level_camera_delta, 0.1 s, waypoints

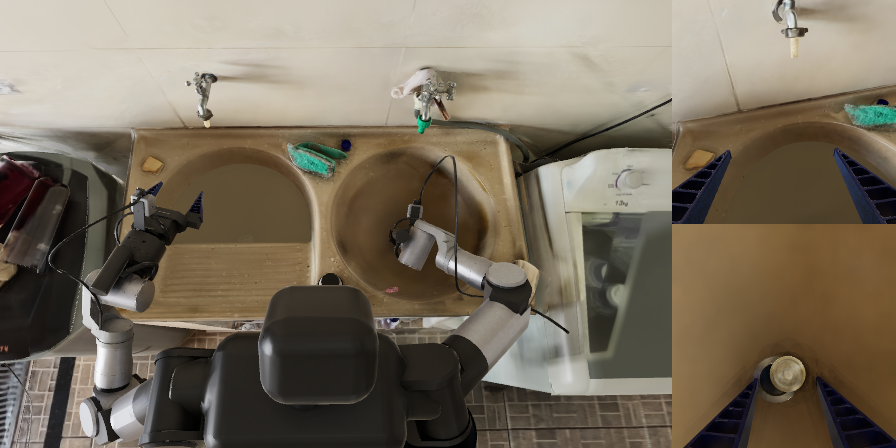R 242 1303 361, 7 92 39, 99 0 -16, 57. L -369 940 379, 24 28 93, 97 -2 -25, 103. Camera 1128, 1 95 30, 100 -1 0

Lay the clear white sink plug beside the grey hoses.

R501507502500499500499
